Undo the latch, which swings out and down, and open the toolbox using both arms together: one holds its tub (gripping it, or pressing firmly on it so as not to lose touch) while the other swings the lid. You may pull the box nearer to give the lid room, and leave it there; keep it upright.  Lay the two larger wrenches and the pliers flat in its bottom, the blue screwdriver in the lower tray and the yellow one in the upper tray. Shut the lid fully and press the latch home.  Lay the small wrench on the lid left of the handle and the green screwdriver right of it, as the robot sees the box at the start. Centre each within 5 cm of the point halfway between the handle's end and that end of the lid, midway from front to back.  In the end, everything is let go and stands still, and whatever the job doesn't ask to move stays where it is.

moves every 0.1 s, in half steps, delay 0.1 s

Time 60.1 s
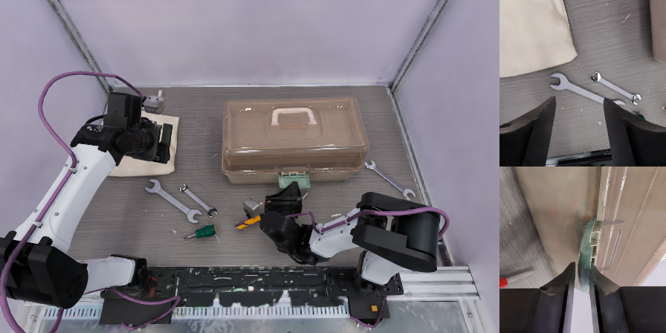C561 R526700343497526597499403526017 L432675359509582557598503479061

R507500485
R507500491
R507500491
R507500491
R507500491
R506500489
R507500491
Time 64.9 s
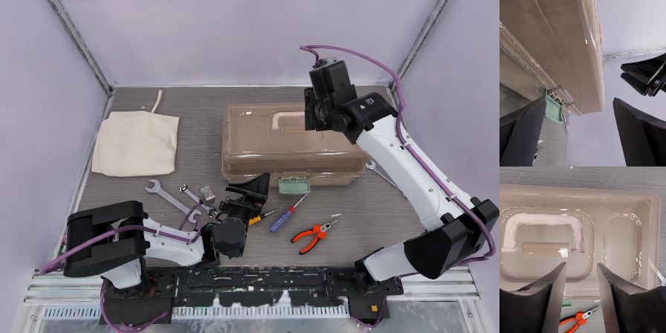C561 R541657373502568574600494503040 L503678339518503598519402499086

R497496543511500511500 L518514509502486461500
R498498532508496503500 L516514512501488466500
R502502527506498502500 L518516516501490470500
R503502525504496501500 L512520514499492484500
R503502525506496499500 L505520509498494496500
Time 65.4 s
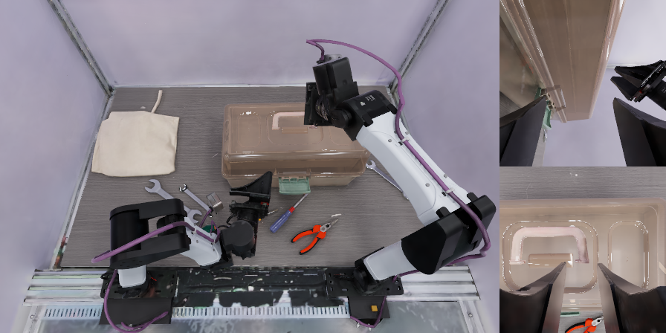C561 R540657376500566575600500500040 L507681341513499599500400499086

R503502525506496499500 L501516506
R502502527506496499500 L499514504
R502502524504496501500 L499514504
R498504519 L499514504
R497502510 L499514504499496504500
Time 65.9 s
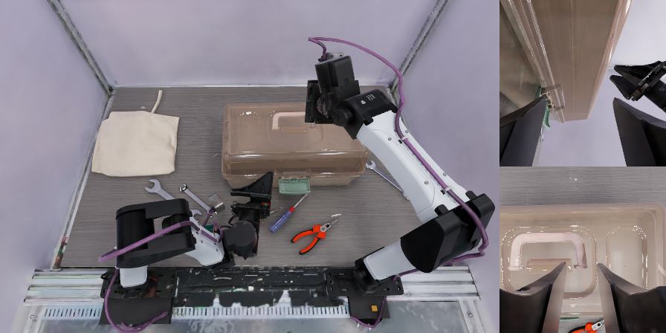C561 R541657378499565576600501500040 L507682341512499599498400499086

R496500505 L499514504499496504500
L499514504
L500510503
hold
hold
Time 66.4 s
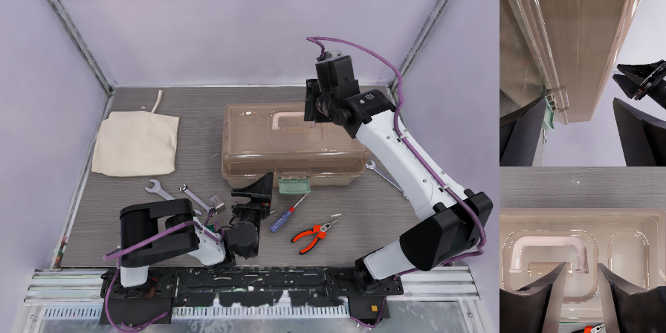C561 R540657379498564577600501502040 L507683341511499599499400500086

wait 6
R500510510503500500500 L503500512
R497522520506500502500 L504502524500504500500
R496534528 L506504535
R497538530 L506506538502506501500
R496530525504498501500 L511506529502508501500
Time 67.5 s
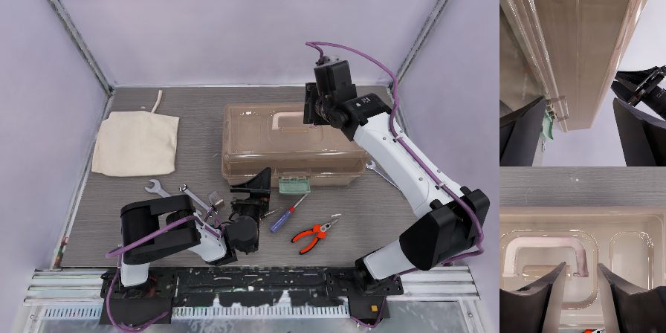C561 R541662381498565576600501502040 L506684346508499600499400499086

R496522515 L511504521500508500500
R495514509 L512498514500508500500
R495514509506498502500 L513494513501508498500
R496506505504498501500 L509494512
R498498503 L507494511501502498500
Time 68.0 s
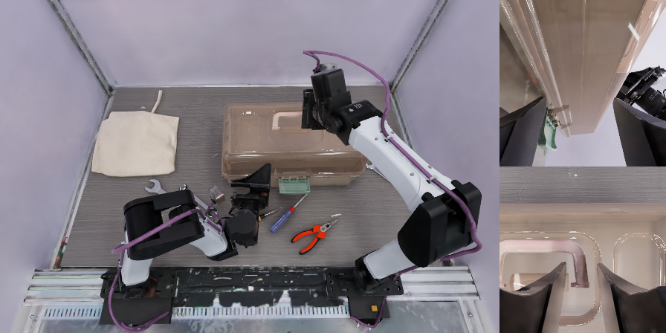C561 R541668382499565576600500502040 L506685349509499600500400499086

R498492503 L504494511
R498490503 L503494510
R498490503 L503494510
R498488503 L501494508
R499490502 L501494508
